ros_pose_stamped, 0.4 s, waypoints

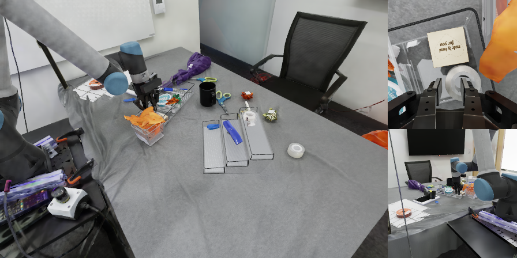R 515 25 45, 3 -13 -99, -97 -22 0, 27. Camera 264 -727 611, 40 62 -67, 81 -58 -6
pose: {position: {x: 0.5151, y: 0.0249, z: 0.0449}, orientation: {x: 0.781, y: -0.621, z: 0.051, w: 0.042}}
gripper: {position: 0.0266}

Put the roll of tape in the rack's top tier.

pose: {position: {x: 0.5155, y: 0.0246, z: 0.0389}, orientation: {x: 0.781, y: -0.621, z: 0.051, w: 0.042}}
